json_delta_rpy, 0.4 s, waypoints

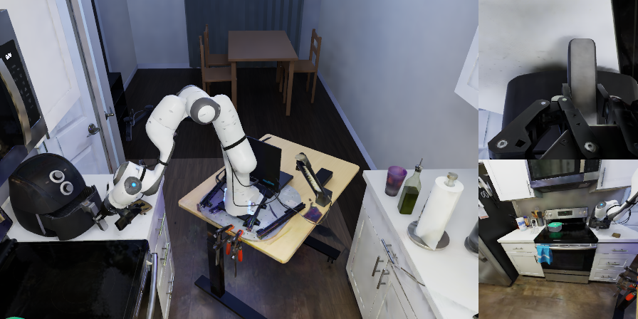R 532 -363 81, 14 -65 -74, 98 21 0, 34. Camera 1107 802 1160, -67 -48 -56, -58 81 0

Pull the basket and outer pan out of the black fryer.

{"arm": {"position": {"x": -5.6, "y": 13.3, "z": 1.6}, "rotation": {"roll": -0.1, "pitch": 0.4, "yaw": 0.1}, "grip": 0.00}}
